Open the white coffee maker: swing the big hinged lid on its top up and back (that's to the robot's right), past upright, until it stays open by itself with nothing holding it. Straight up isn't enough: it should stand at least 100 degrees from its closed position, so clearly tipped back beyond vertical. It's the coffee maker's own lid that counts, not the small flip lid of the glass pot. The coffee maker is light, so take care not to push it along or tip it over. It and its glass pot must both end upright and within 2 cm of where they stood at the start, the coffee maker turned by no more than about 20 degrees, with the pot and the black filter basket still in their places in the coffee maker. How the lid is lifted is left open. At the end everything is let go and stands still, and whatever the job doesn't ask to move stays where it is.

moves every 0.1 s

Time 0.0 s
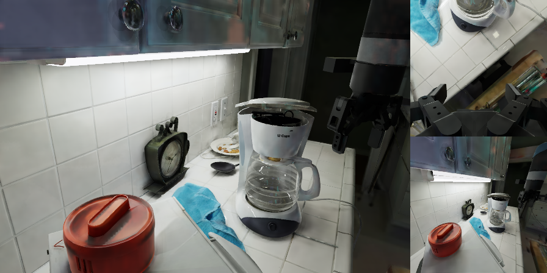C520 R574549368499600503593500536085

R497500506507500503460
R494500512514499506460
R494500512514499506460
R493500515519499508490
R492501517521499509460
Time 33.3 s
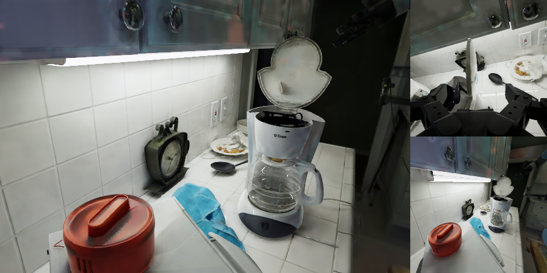C520 R602498473418558506534540585085

hold
hold
hold
hold
hold
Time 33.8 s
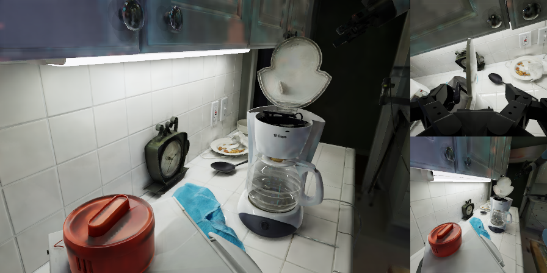C520 R602498473418558506534540585085

done
